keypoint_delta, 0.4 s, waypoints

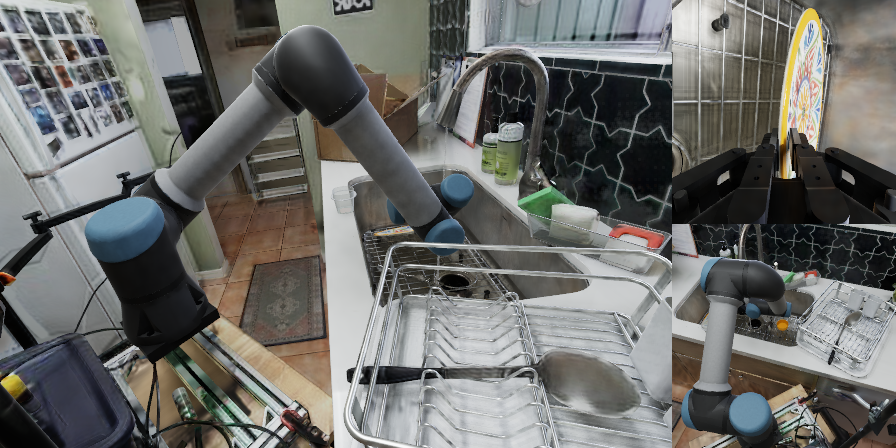R 202 547 927, -13 72 68, -13 -69 71, 9. Camera 692, -6 47 88, 99 13 0

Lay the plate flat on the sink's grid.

R504533484500496504502508492
